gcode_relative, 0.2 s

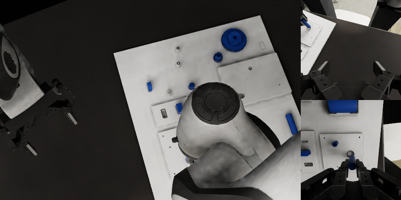R 292 -120 78, -3 4 -100, -99 16 3, 15. L 421 119 189, -46 -12 -88, -26 97 0, 85. Camera 168 33 1017, 28 -13 -95, -42 -91 0

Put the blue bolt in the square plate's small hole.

T1 G91 G1 X0.2 Y0.2 Z-0.4 A-0.1 B-0.1 C0.0 S0.0
T2 G91 G1 X0.0 Y0.0 Z0.0 A0.0 B0.0 C0.0 S85.0
